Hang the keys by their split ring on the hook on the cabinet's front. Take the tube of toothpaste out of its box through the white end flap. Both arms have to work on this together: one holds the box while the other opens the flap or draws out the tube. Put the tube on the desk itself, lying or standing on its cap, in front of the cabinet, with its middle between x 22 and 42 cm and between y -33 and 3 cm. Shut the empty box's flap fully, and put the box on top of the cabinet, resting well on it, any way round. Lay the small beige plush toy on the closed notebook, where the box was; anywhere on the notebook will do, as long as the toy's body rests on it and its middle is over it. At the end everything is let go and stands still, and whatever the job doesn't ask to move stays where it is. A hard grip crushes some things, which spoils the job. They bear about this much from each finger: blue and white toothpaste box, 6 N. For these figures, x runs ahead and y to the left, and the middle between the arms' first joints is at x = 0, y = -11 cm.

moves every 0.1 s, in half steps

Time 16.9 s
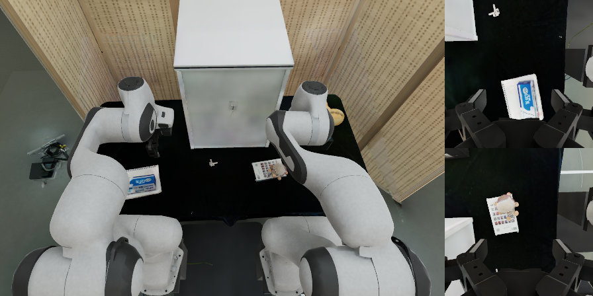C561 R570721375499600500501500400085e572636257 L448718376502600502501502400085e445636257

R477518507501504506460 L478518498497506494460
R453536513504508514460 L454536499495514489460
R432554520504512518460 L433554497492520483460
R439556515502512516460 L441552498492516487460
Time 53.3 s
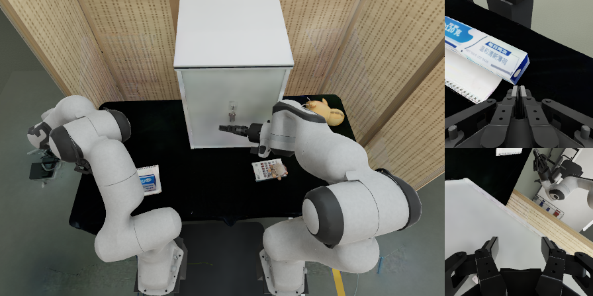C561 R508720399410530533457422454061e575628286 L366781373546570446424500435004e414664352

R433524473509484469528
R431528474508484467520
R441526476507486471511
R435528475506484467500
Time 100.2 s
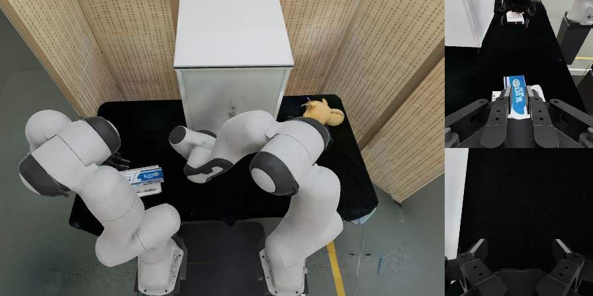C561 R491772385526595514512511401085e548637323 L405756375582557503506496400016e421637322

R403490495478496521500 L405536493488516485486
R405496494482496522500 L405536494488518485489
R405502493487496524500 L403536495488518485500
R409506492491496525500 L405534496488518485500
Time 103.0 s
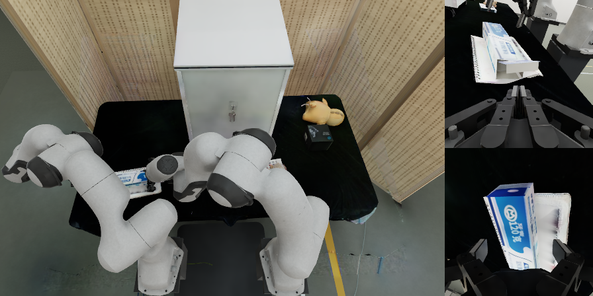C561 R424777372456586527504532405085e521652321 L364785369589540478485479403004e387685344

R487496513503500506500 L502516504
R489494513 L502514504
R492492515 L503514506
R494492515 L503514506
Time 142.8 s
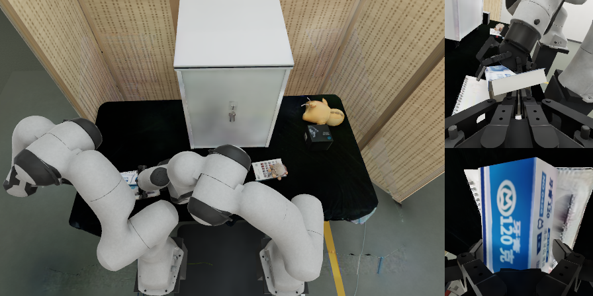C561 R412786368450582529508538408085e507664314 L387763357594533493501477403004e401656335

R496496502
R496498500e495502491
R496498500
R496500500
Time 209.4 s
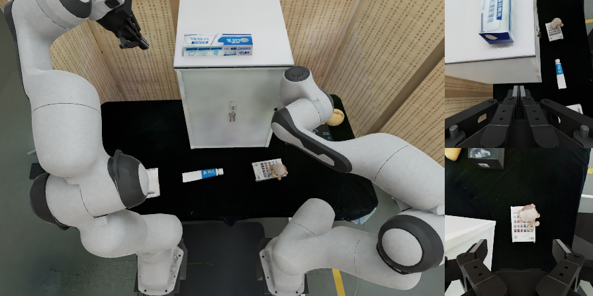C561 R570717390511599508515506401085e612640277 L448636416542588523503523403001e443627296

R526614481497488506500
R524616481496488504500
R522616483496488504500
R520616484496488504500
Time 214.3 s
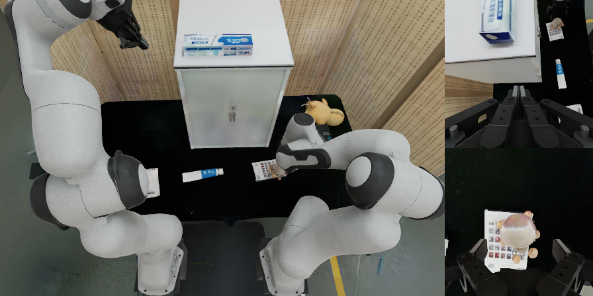C561 R578772387499600500529501404085e601634302 L448636417541588523504524403001e443627296

R500566504500464498500
R502550504500474496500
R505542506501484494500
R507536507501492494500
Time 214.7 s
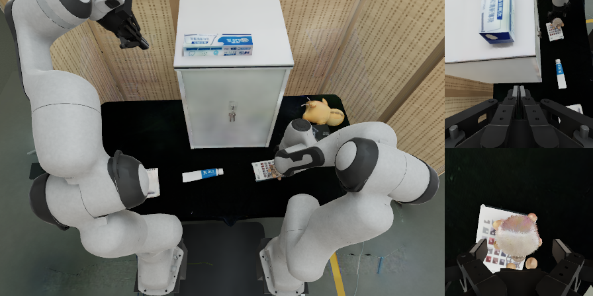C561 R578781386498600500540500409085e598634311 L448636417541588523504524403001e443627296

R507534507502496496500
R507522507
R505518508
R503516508
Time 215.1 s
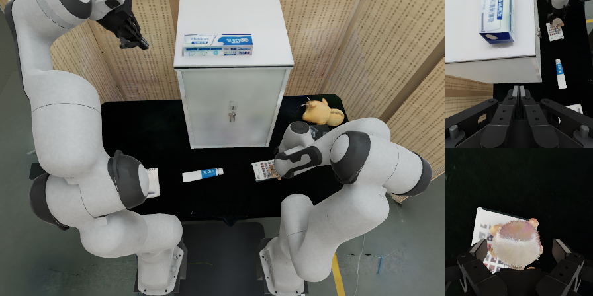C561 R579785387500600500543500410085e597635316 L448636417541588523504524403001e443627296

R499518506
R494520505
R491522505
R489524505
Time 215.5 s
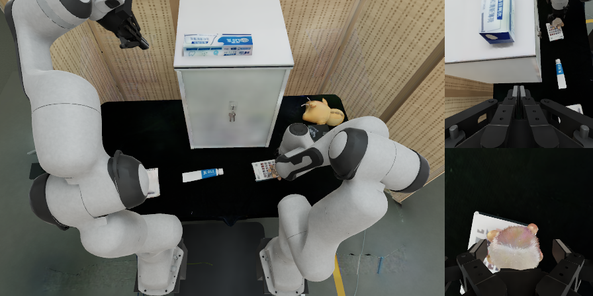C561 R580787387502600500544499410085e597636318 L448636417541588523504524403001e443627296

R489518505500504504500
R487512506500504504500
R487508506500506504500
R489506505500506504500
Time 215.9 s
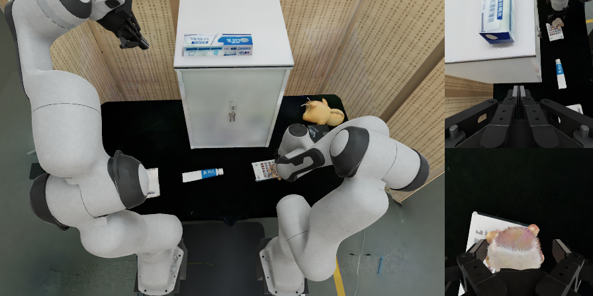C561 R580788387502600500543499410085e599637320 L448636417541588523504524403001e443627296

R489504505
R491504505
R491504505
R492504503
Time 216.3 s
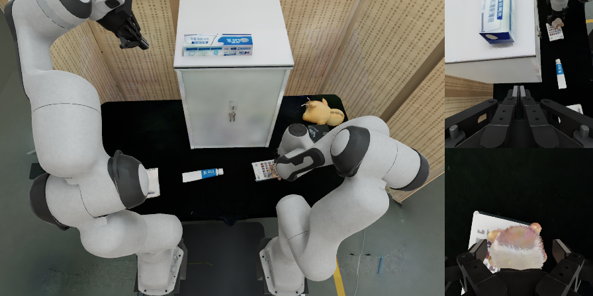C561 R579789387500600500542500409085e599637320 L448636417541588523504524403001e443627296

R496502502
hold
hold
hold
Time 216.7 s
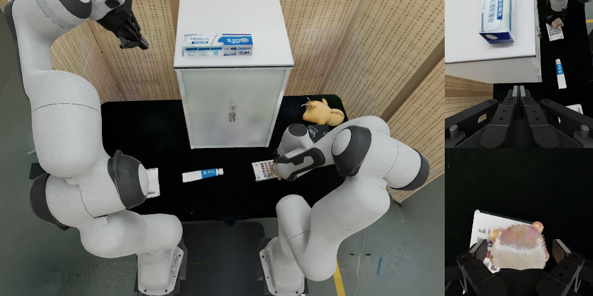C561 R578789388500600500541500409085e600638321 L448636417541588523504524403001e443627296

hold
R502500498500498498460
R502500498500498498460
R502500498500500500460
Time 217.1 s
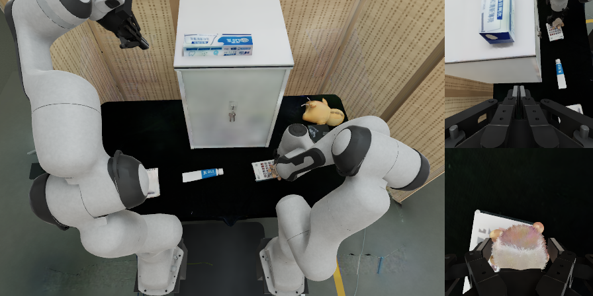C561 R578789388500600500542500409068e600638321 L448636417541588523504524403001e443627296

R500500498500500500460
R500500498500500500460
R500500498500500500460
R500500498500500500460
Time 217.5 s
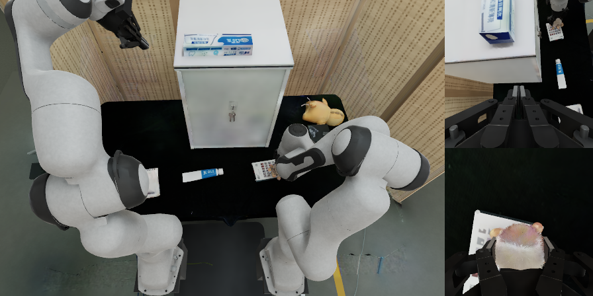C561 R578789388500600500542500409055e600638320 L448636417541588523504524403001e443627296

R500500498500500500460
hold
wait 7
R500452498
R500404498
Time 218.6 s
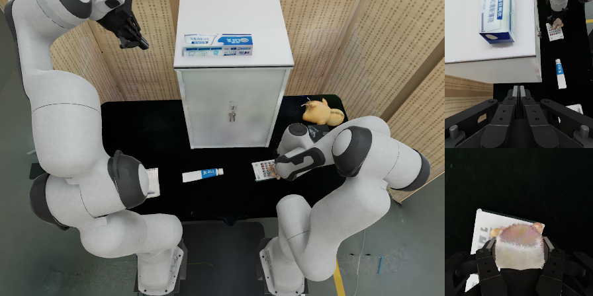C561 R577787389498600501541502409055e600637319 L448636417541588523504524403001e443627296

R500366496e478458360
R506346485497496492490e513472331
R487352475495498492490e528486340
R463354476496500496490e542498352
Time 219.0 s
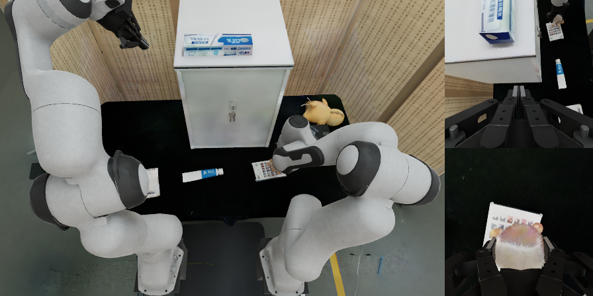C561 R575775388500600501541500409055e599634307 L448636417541588523504524403001e443627296

R432374481498504500490e540502385
R410398486500508504490e529504420
R410432484499508506490
R411468480497508506490
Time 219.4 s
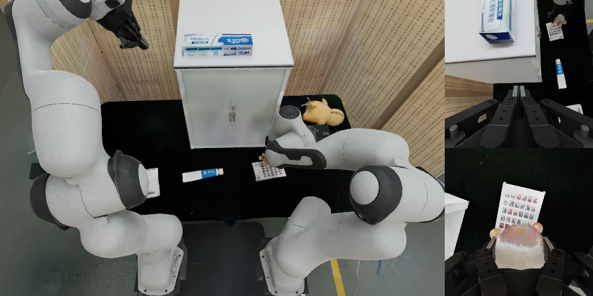C561 R563761388500600502539502408055e601633297 L448636417541588523504524403001e443627296

R413490477494510505490
R407498478494510503490
R426498484496508500490
R426502490496506500490
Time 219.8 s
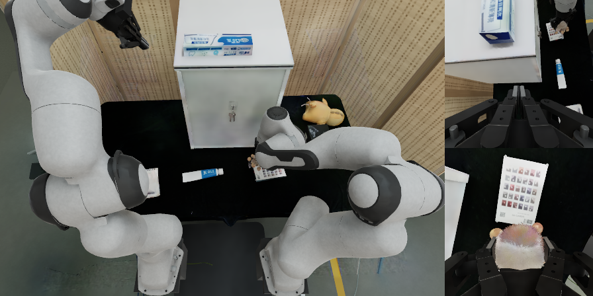C561 R550760385497600501536502407055e600633298 L448636417541588523504524403001e443627296

R423504494498508500490
R411506496498508500490
R429504498498506498490
R426506500498506496490
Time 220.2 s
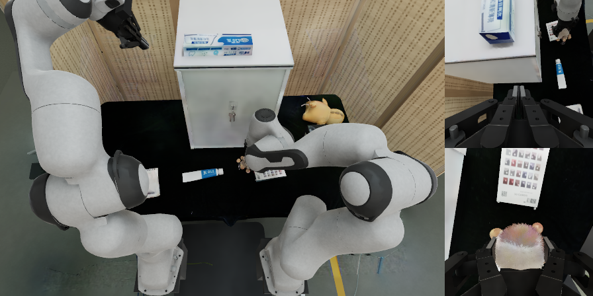C561 R539761382495600500533501406055e595632302 L448636417541588523504524403001e443627296

R422504505500508496490
R410502506500508498490
R428502508500506496490
R424502508500506496490
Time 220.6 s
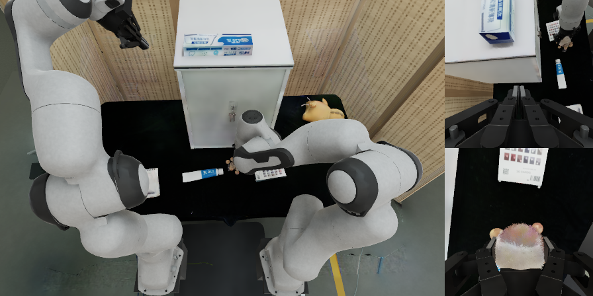C561 R527762381494600499531501405055e588630306 L448636417541588523504524403001e443627296

R420504509500508496490
R408502508500510498490
R426502508500508496490
R422504509502506496490
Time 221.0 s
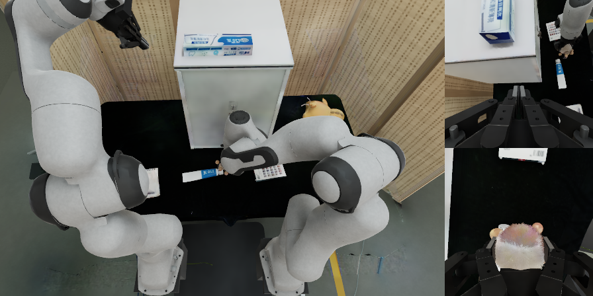C561 R516762380494600499527501404055e580629308 L448636417541588523504524403001e443627296

R417506509502506496490
R406506506502508498490
R422506509502506496490
R420506507502506496490
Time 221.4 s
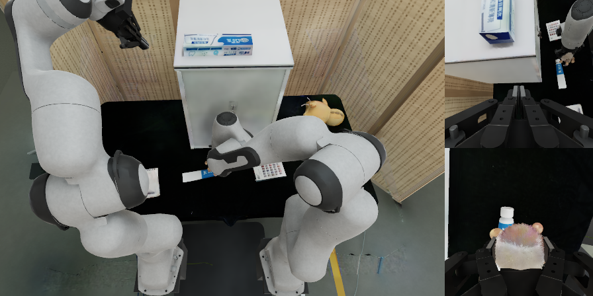C561 R504762379493600499525501403055e570629309 L448636417541588523504524403001e443627296

R414506508502508496490
R402506507500508498490
R420506507502506496490
R416508507502504496490
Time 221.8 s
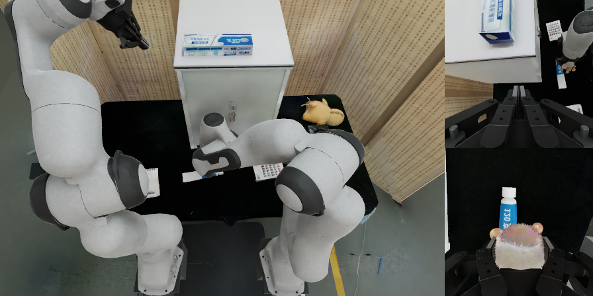C561 R493762378492600499521501402055e559630308 L448636417541588523504524403001e443627296

R412510506500504496490
R400508503500506498490
R418508503e421520497
R415510499500504496490e423522498
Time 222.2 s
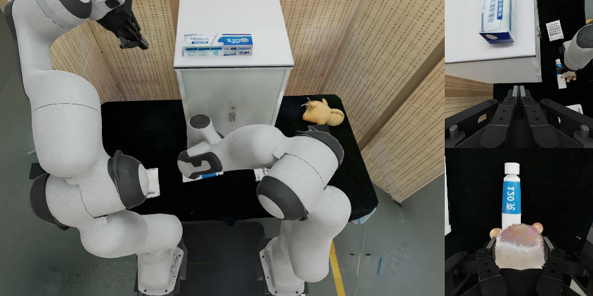C561 R481763377491600501519503402055e549632307 L448636417541588523504524403001e443627296

R411510500498506496490
R403510499496508498490
R420510501496506498490
R415512499494506499490
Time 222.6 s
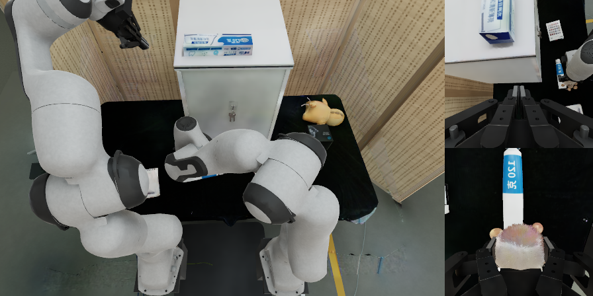C561 R469763376491600502516503401055e541634306 L448636417541588523504524403001e443627296

R411512498494508499490
R399510497494508499490
R415510497494506499490
R409512496494506499490
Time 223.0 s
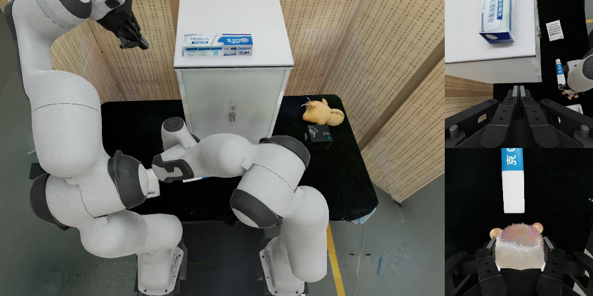C561 R458764375490600502513503401055e534637305 L448636417541588523504524403001e443627296

R405514496494506499490
R393512494494508499490
R411512496494506499490
R407514494494506499490e443542512
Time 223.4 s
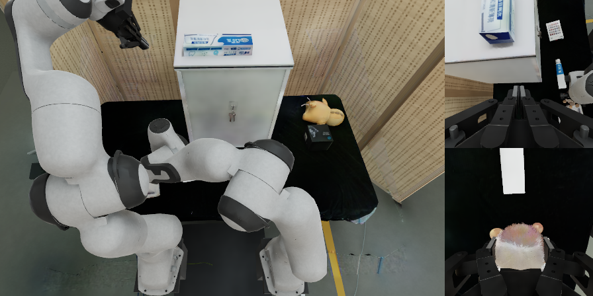C561 R446764375490599502510503401055e527642305 L448636417541588523504524403001e443627296

R403514495494506501490
R393512494494508501490
R411510496494506501490
R407512494494506501490
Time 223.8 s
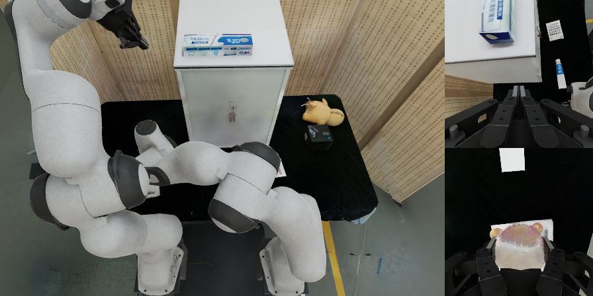C561 R435765374489599503507504400055e521646305 L448636417541588523504524403001e443627296

R403514493492506501490
R390514490492508501490
R409514492492506501490
R407524492492506501490
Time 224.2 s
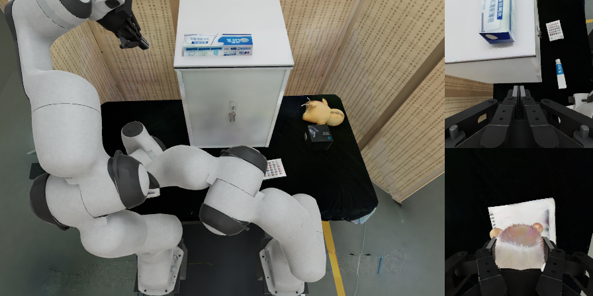C561 R423766372489599503504503400055e515652306 L448636417541588523504524403001e443627296

R405534493492506501490
R415534495492506501490
R431556496492504501490
R447574496492502501490
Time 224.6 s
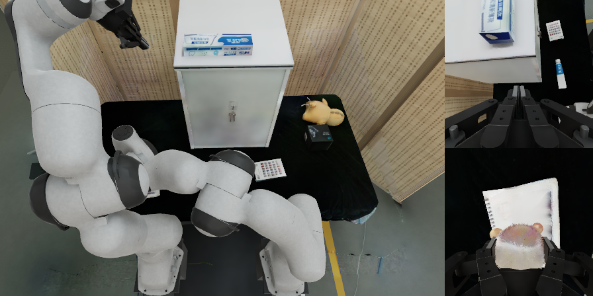C561 R415771372489599503502503400055e509658307 L448636417541588523504524403001e443627296

R459576496492502501490
R466572500494502501490e469554530
R468562500e475546529
R470550501496500504490
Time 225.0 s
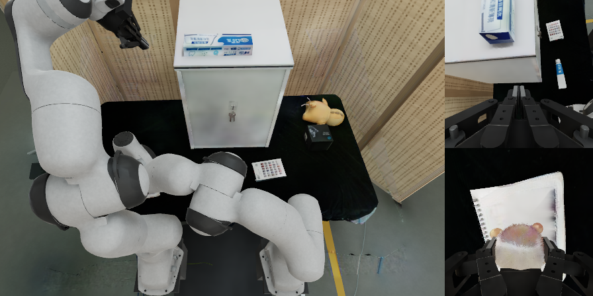C561 R413781371490599501501502400055e505664309 L448636417541588523504524403001e443627296

R474540503
R476532501
R476526499
R476524499
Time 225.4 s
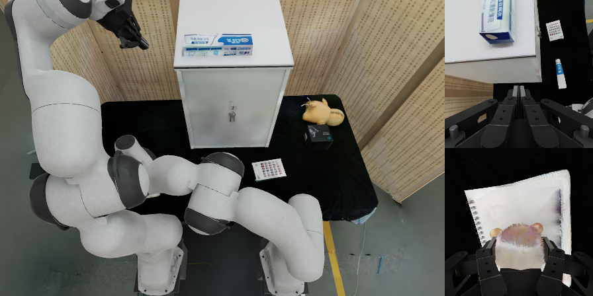C561 R413786372490599502501502400055e503667310 L448636417541588523504524403001e443627296

R476524499
R476524501
R478526500
R482524500
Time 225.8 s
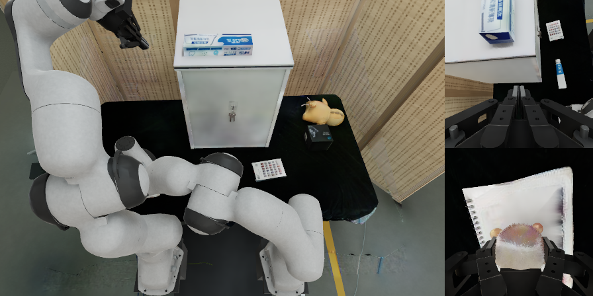C561 R413788372490599502501502400055e503668310 L448636417541588523504524403001e443627296

R482520500
R478514498
R475508497494500505490
R475506497494500505490
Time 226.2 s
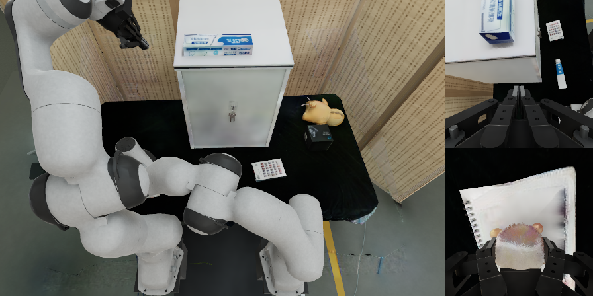C561 R412789372489599502501502400055e502669311 L448636417541588523504524403001e443627296

R480504498
R488504499
R494504499
hold
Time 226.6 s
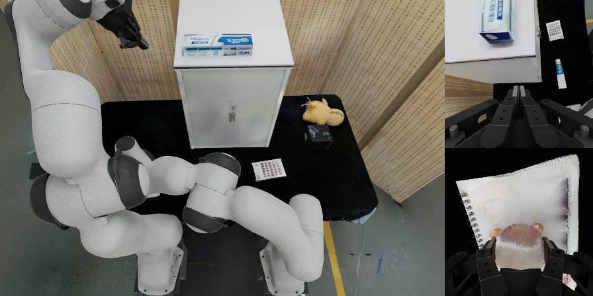C561 R410790372488599501500501400055e502671312 L448636417541588523504524403001e443627296

R502500496
R504498496
R504496498
R504496498
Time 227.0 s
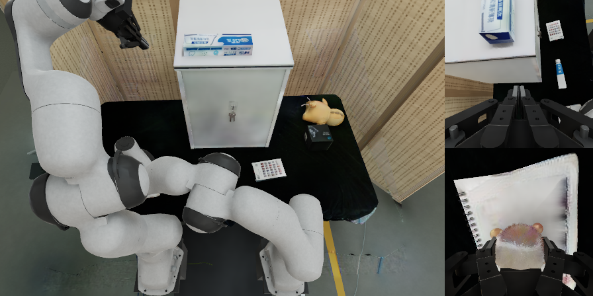C561 R410790372488599500501500400055e501671312 L448636417541588523504524403001e443627296

R504498500
R504498500
R504498500
R504498500
R502498500
R502496500
R502498500
R502496500
R502498500
R502498500
R502498500
R502498500
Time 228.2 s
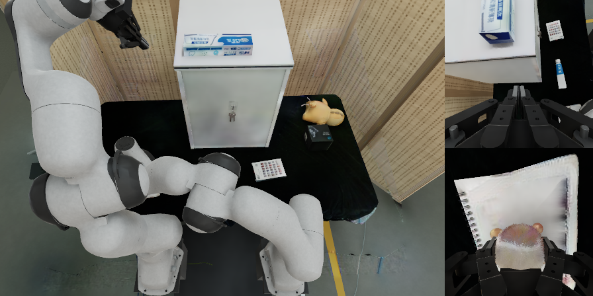C561 R410790372488599500501500400055e501671312 L448636417541588523504524403001e443627296

R502498500500500500530
R502498500500500500530
R502498498500500500530
R502498498500500500523
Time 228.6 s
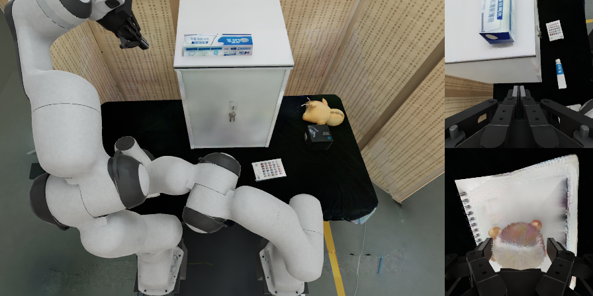C561 R410790372488599500501500400075e502671312 L448636417541588523504524403001e443627296

R502498498500500500515
R504500498500500500506
hold
R504502498
hold
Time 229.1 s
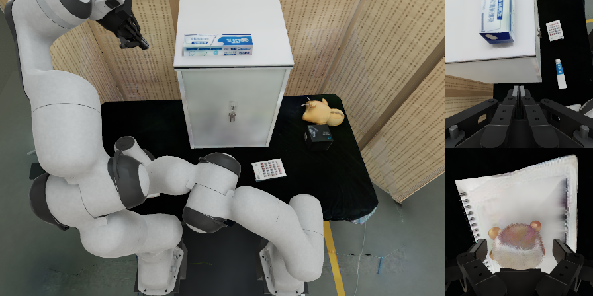C561 R410790372488599500501500400085e502671312 L448636417541588523504524403001e443627296

hold
hold
hold
hold
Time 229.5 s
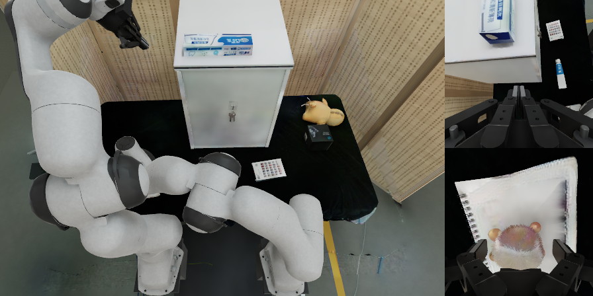C561 R410790371488599500501500400085e502670312 L448636417541588523504524403001e443627296

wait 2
R502470496
R505440491
R509414487
R514398482
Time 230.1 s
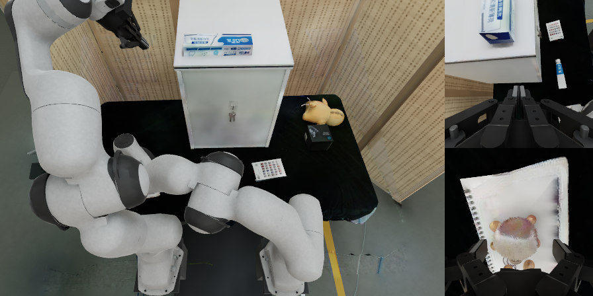C561 R410782370486599500501500400085e504666310 L448636417541588523504524403001e443627296

R520394482
R524396483
R523430489501502494500
R522464496503504494500
